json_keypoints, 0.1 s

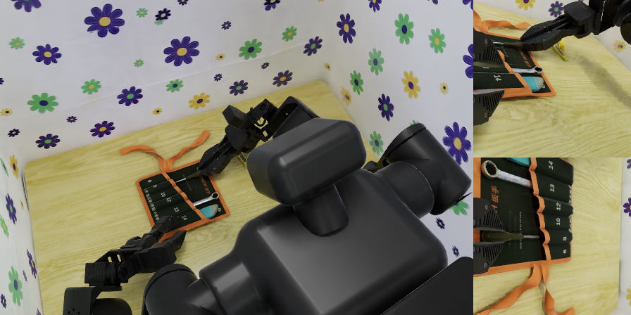R 478 -38 22, 11 76 -64, 99 -14 -1, 14. L 335 119 60, 41 -75 -52, -70 10 -71, 28. Camera -203 281 1108, 50 -31 -81, -53 -85 0
{"right": {"points": [464.9, -129.6, 98.1, 460.8, -35.5, 21.8, 494.9, -40.5, 21.5]}, "left": {"points": [285.1, 208.5, 122.0, 317.9, 121.3, 42.6, 351.6, 116.3, 76.8]}}

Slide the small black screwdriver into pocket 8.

{"right": {"points": [469.5, -102.1, 99.3, 472.5, -9.3, 22.6, 492.3, -12.2, 22.5]}, "left": {"points": [285.1, 208.4, 122.0, 317.4, 121.3, 42.1, 352.1, 116.1, 77.2]}}
